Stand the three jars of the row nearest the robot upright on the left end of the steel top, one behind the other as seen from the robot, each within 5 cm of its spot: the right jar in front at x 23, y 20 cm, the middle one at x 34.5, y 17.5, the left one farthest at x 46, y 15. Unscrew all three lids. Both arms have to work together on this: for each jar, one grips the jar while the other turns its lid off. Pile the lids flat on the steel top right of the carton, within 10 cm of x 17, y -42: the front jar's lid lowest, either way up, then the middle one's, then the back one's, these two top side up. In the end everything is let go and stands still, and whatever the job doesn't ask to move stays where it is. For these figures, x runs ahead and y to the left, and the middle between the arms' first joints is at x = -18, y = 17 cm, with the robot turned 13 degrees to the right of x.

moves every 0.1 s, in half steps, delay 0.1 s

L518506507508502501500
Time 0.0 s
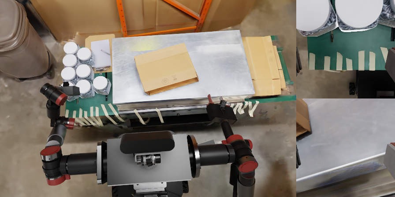C573 R593774335493539592594533493071e605765198 L389771339498596527600501507070e377763295

L539510519518504499500
L562524526528508498500
L578532531534512498500e492544445
L578548531534512498500e489550429
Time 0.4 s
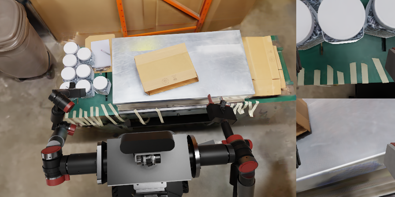C573 R593774335493539592594533493071e605765198 L401776344500589545600500500070e377770287

L572558529532510500500
L566564525528508500500
L560566524526508500500
L543552517518506499500
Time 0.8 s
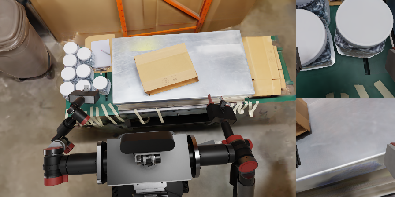C573 R593774335493539592594533493071e605765198 L414787349504579562600500494070e376779273

L529536510512504499500
L516514507508502501500
L504504502
hold
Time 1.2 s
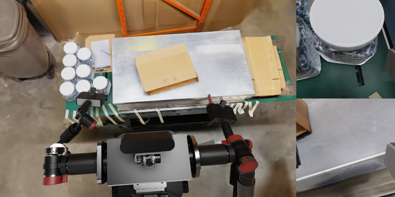C573 R593774335493539592594533493071e605765198 L419793351505574567600501492070e376783263

hold
hold
L503514510
L507532517500498498500
L507538517500496500500
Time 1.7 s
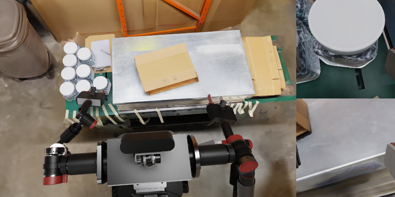C573 R593774335493539592594533493071e605765198 L420796353505574568600500492070e376783262

L507534519
L503518520
L501504518
L503500518
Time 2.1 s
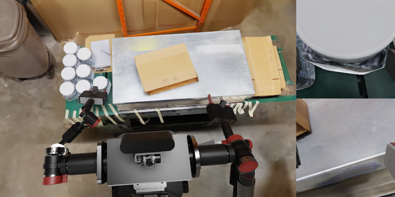C573 R593774335493539592594533493071e605765198 L420801356504573568600501493070e377783262

L503500518
L499498510
L500500504
hold
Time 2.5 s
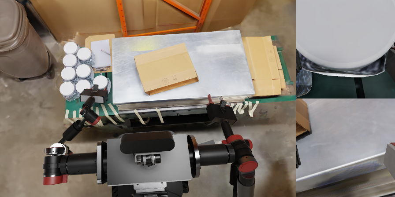C573 R593774335493539592594533493071e605765198 L421801358505574567600501493070e379783264

hold
L504500496500484500500
L509500493500470500500
L506498500500480498500
L501498510
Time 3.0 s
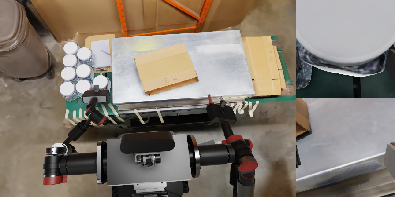C573 R593774335493539592594533493071e605765198 L422801358496574567600500506070e384785264

L499500508
L502500504
hold
hold
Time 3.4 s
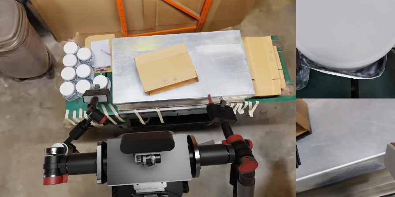C573 R593774335493539592594533493071e605765198 L422801359496574567600500506070e385785265

hold
hold
L500500502500500500480
L500498502500500500480
L500500500500500500483
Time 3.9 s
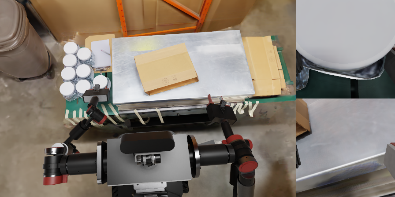C573 R593774335493539592594533493071e605765198 L422801359496574567600500506068e385785265

L500500500500500500483
L498500500500500500483
L500496500
L500490500
L500492500
L502494500496500500490
L502492502492500499490
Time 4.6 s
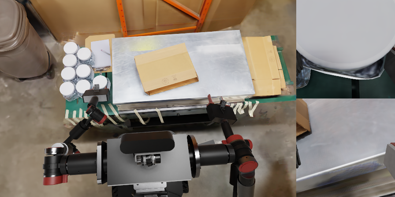C573 R593774335493539592594533493071e605765198 L421801358495575565600501507068e386784268

L504488502488502499490
L506486500484502499490
L506484500482500499490
L506482502480500499490
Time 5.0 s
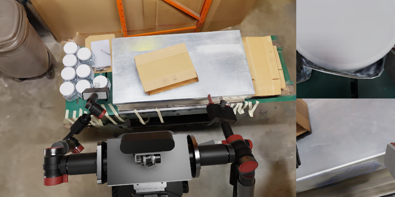C573 R593774335493539592594533493071e605765198 L422799358496582557600501506068e389782275

L508482503478500498490
L510484503478500498490
L510484503478500496490
L508484503480500497490
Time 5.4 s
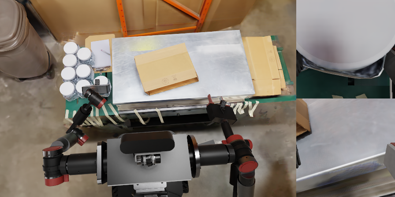C573 R593774335493539592594533493071e605765198 L423796358496592540600501507068e396776287

L506486500482502499490
L506488502484502499490
L506490502486500499490
L504488502492500499490
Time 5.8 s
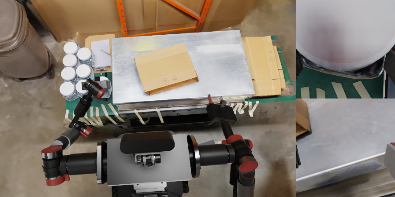C573 R593774335493539592594533493071e605765198 L424794358497596529600501507068e399772294

L502486502496502500490
L502484502
L502482502
L502488502
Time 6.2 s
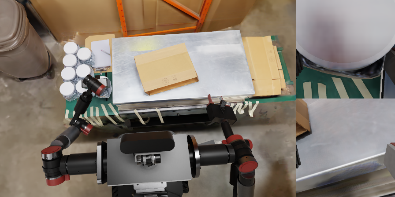C573 R593774335493539592594533493071e605765198 L424791358497597526600501506068e401769297

L500496500
hold
hold
hold
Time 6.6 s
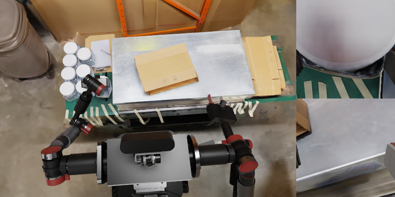C573 R593774335493539592594533493071e605765198 L425791358497596526600501506068e401769297

hold
L502490502
L500482502
L500462500
L500446500
L502428502
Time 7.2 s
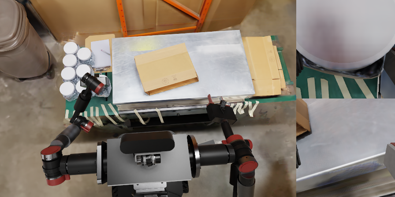C573 R593774335493539592594533493071e605765198 L424784358497596526600501506068e403764301

L502418502
L504410500500504500490
L508404497500508498490
L517410491500518500490
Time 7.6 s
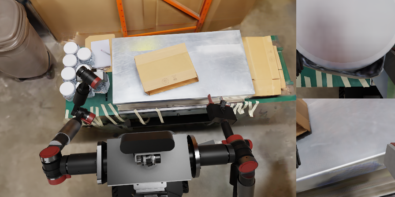C573 R593774335493539592594533493071e605765198 L425765357499597526600500504067e407754310

Re486502499 L523414490502526500490
Re486504499 L531424484502536500490e504440530
L537436481500544500490e498446526
L542456477500552500490
